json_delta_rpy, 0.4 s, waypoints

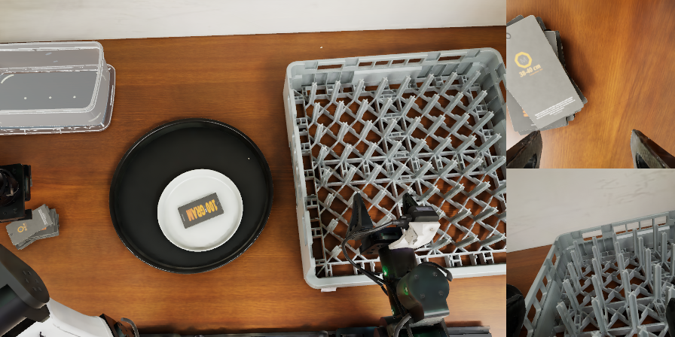R 242 -230 183, 99 7 -9, 5 -97 -24, 93. L 299 467 86, 14 9 -99, 98 12 15, 59. Camera 23 -7 900, 37 1 -93, -3 -100 -2

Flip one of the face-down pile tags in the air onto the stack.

{"right": {"position": {"x": 0.0, "y": 0.0, "z": 0.3}}, "left": {"position": {"x": -45.5, "y": 50.1, "z": -28.4}, "rotation": {"roll": -4.0, "pitch": 3.6, "yaw": 25.3}, "grip": 0.63}}
